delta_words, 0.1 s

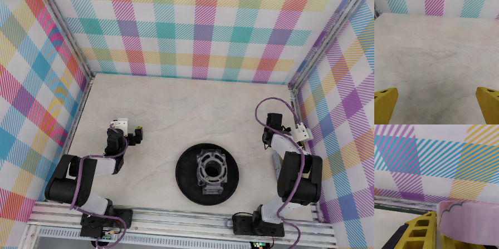R 505 876 390, 92 39 3, 6 -7 -100, 3. L -263 929 486, 3 46 89, 100 -3 -1, 93. Camera 1000, 1 88 48, 100 -1 0

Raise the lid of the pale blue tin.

R right 4 up 8 away 1 ccw 2 tipleft 15 close 3 L right 0
